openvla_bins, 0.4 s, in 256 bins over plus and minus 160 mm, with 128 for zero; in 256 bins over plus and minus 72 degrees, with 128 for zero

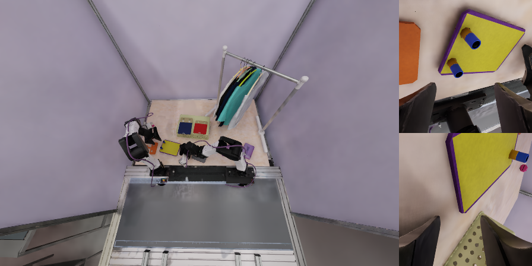R -144 128 993, -77 12 63, -57 -59 -58, 49. L -350 66 957, 45 33 83, 86 -41 -30, 69. Camera 962, -3 -47 -88

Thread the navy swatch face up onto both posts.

142 111 134 144 141 180 139 128 127 128 128 128 128 194
